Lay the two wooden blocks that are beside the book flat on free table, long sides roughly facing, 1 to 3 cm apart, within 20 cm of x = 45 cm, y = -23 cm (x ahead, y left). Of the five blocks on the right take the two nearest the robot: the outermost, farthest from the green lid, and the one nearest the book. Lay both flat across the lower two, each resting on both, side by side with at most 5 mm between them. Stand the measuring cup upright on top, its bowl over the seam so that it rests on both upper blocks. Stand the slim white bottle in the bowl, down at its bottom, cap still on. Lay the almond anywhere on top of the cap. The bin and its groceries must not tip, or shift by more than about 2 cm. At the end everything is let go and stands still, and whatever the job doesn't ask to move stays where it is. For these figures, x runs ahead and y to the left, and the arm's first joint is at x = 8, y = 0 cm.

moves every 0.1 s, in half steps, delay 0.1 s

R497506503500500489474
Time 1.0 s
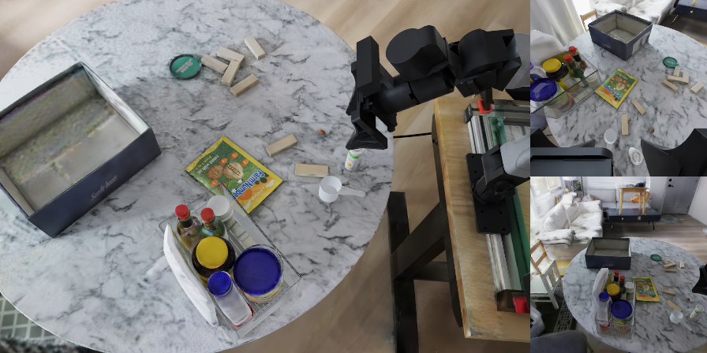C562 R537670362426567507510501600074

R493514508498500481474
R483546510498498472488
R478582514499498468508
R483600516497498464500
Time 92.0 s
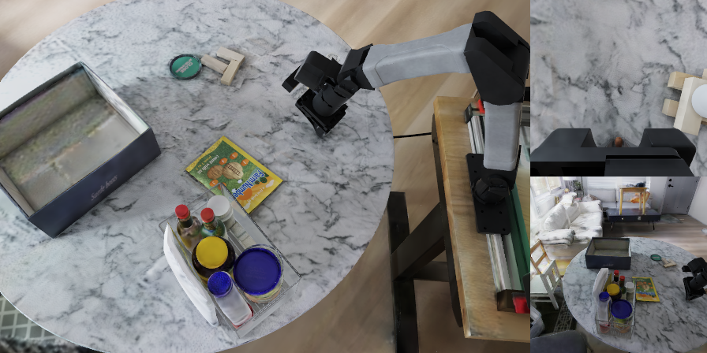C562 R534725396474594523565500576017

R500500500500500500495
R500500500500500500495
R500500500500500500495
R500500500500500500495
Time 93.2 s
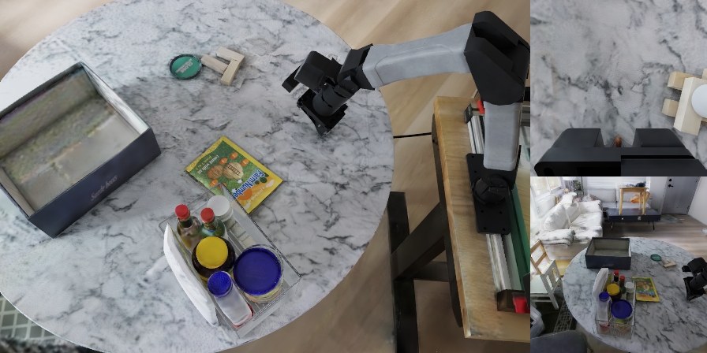C562 R534725397474594523565500576009

R491458504505500511500
R491438504507500516500
R491418504509500520500
R497392521508500518500
R505382535506500513500
R511376559504500509500
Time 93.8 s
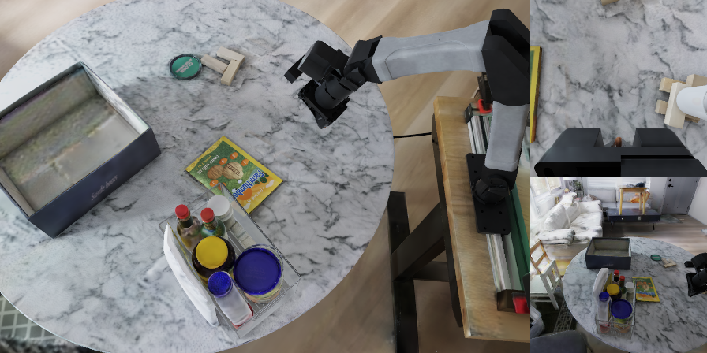C562 R533716398470592525565501576009

R512372576504498509500
R515372581504496509500
R512376580503494507500
R514392579502492504500
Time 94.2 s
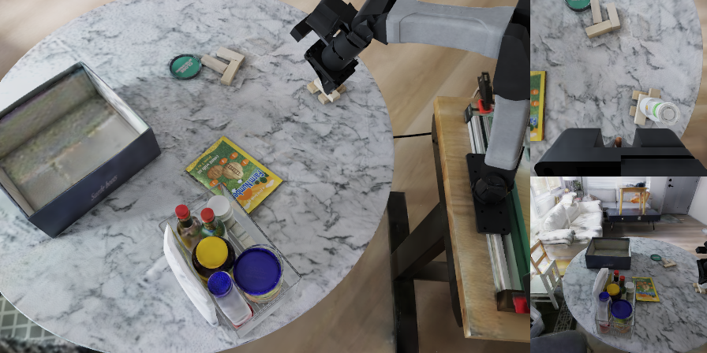C562 R536697410470591528568500573009

R516410583501492502500
R518458582497492499500
R518490578497494497500
R515510557496492495500
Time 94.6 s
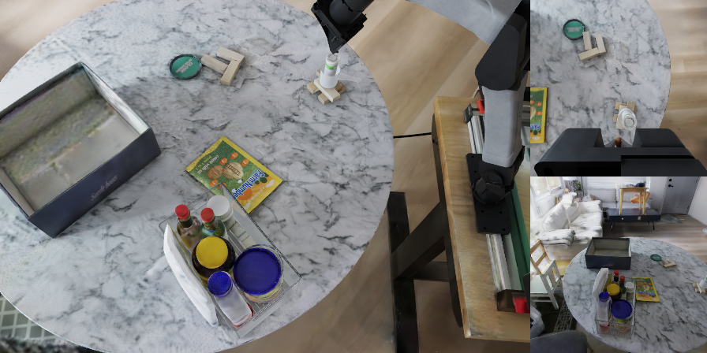C562 R538682425469590530569500572009

R510530526493492494500
R503534507494492496500
R501536497494492496500
R505540496491494495500
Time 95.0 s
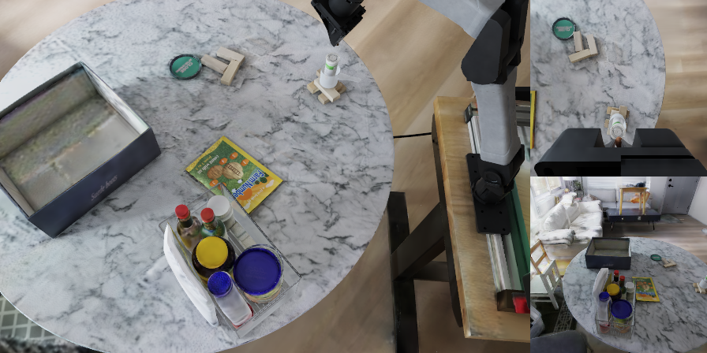C562 R539685431471591529568499573009

R509546491490496492500
R509544491490496493500
R509540491490496493500
R509538491490496493500
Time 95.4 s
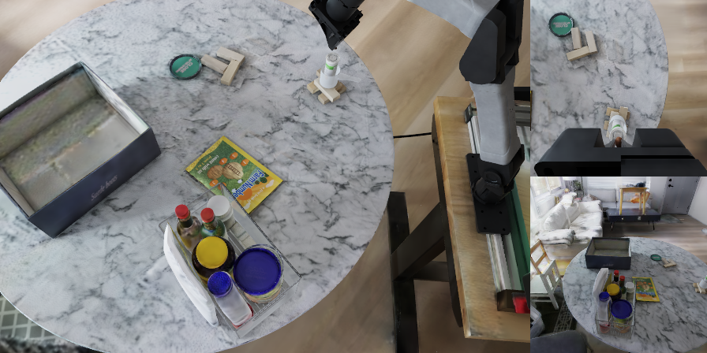C562 R538689432472592528568499573009

R510536493490496493500
R510536493491496495500
R510532493491496495500
R511526491491496495500
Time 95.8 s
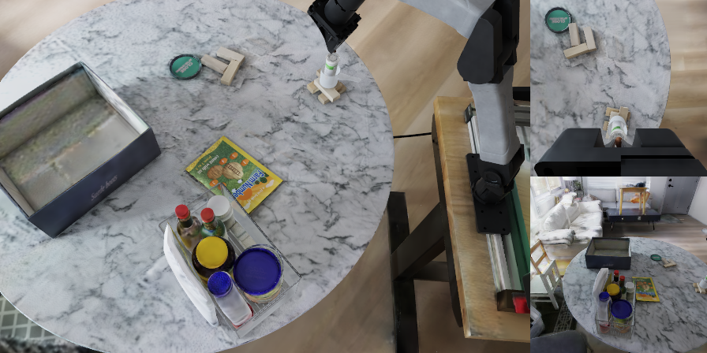C562 R538692432473593527568498573009

R511520491492496497500
R511518491492496497500
R511518491494496496500
R510518493494496496500
R509512496495498498500
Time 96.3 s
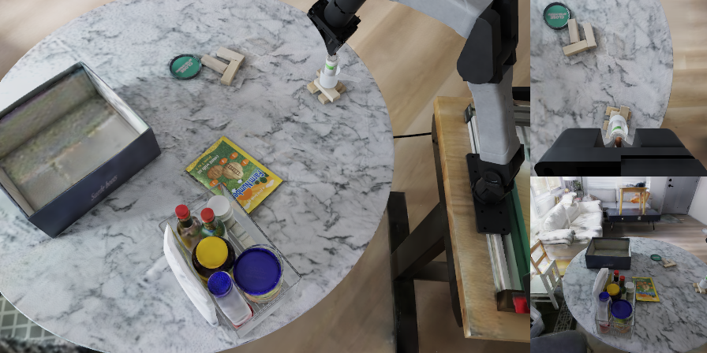C562 R539693431474593525567499574009

R505506498
R504504498
hold
hold
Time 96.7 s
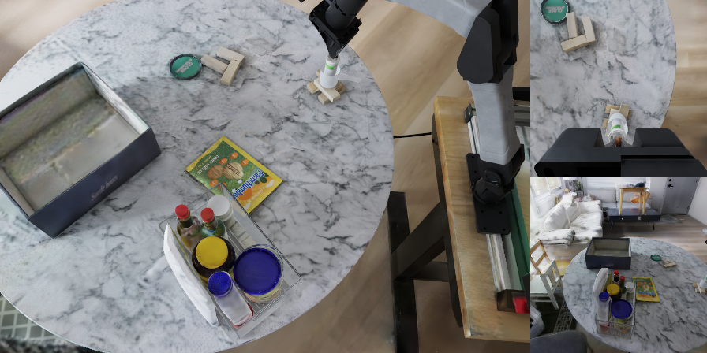C562 R540695431474594523567500574009

hold
R500498500500500500525
R500498500500500500525
R500498500500500500514
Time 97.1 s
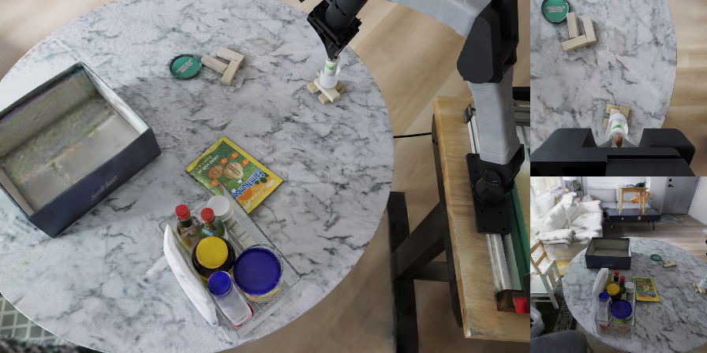C562 R540695431474594523567500575028

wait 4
R500478500504500505500
R500458500508500507500
R502440499512500512500
R502420499516500515500
R519402483516500517500
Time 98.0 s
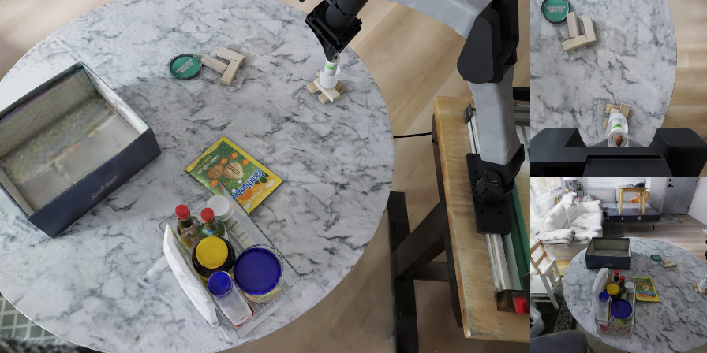C562 R540694431474594523567500575034

R536396468516500517500
R544414460512500512500
R539438465509500509500
R531464473504500505500
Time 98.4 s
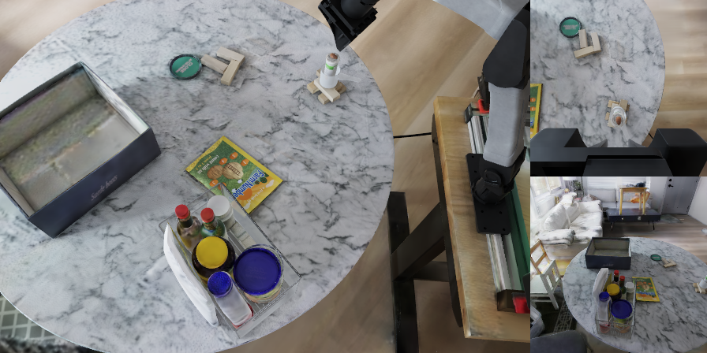C562 R544681427468590529567500575034

R527478477
R522478481
R522474481
R520470482504500505500
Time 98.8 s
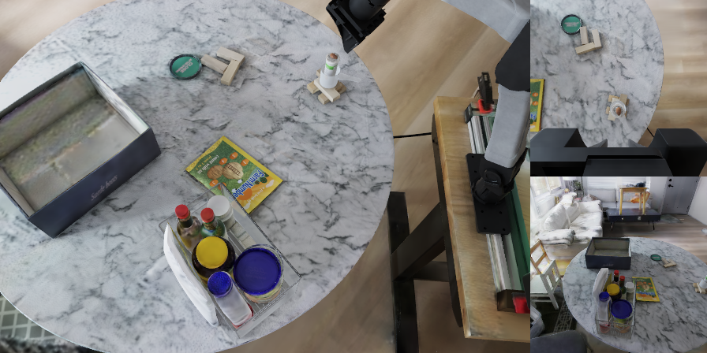C562 R547680424468590528567500575034

R520470482504500505500
R520470482504500505500
R517474484
R514476487
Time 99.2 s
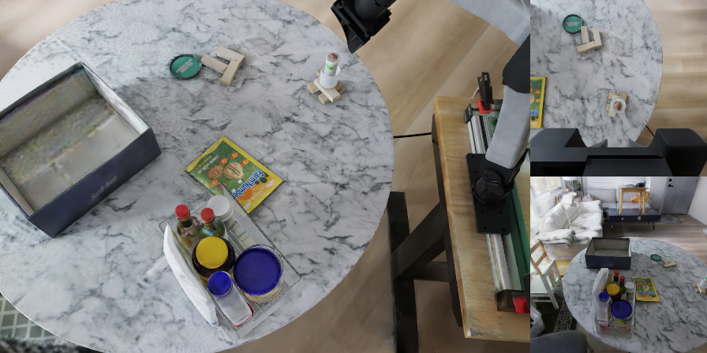C562 R549678422468590529567500575034

R511480491
R509482491
R509482491
R507480492
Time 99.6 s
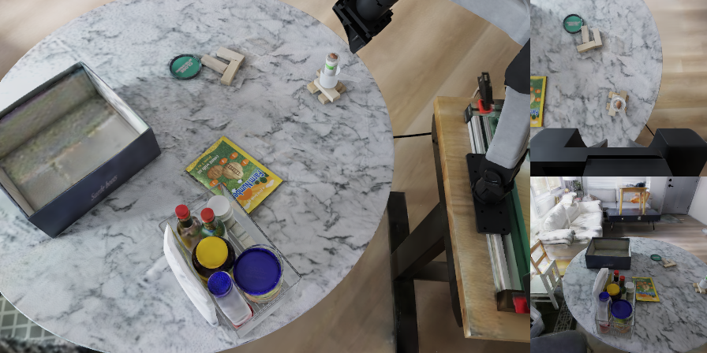C562 R550678422468590529567500575034

R506482495
R503488497
hold
hold
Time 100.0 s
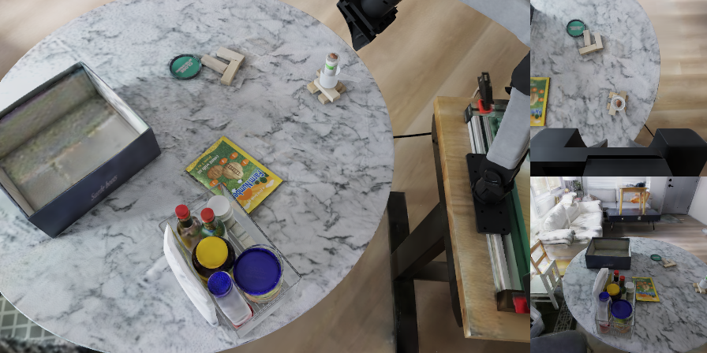C562 R551675421466589531567500575034

hold
hold
hold
hold
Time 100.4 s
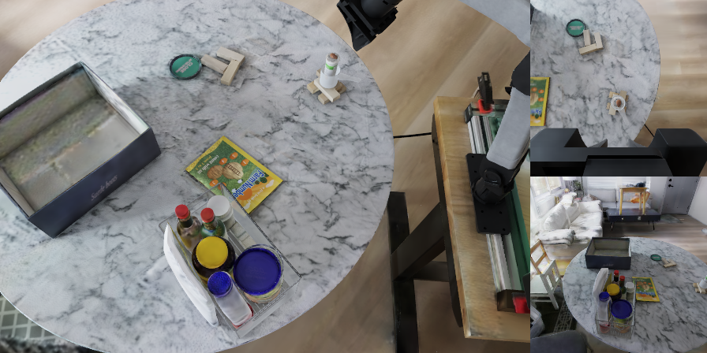C562 R551675421466589531567500575034

hold
hold
hold
hold
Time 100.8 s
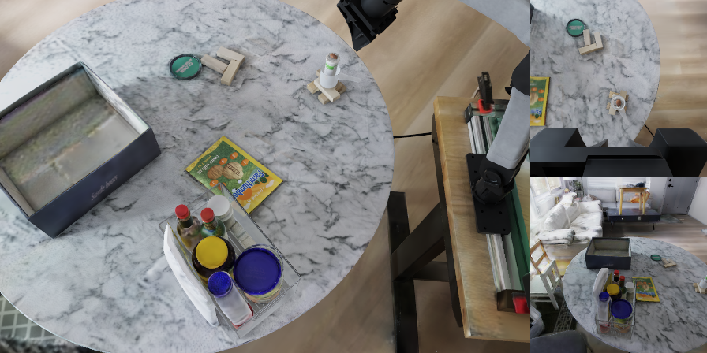C562 R551675421466589530567500575034

hold
hold
hold
hold
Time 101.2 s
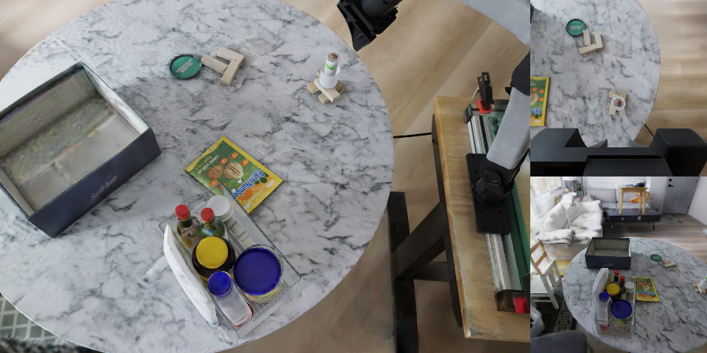C562 R551675421466589530567500575034

done
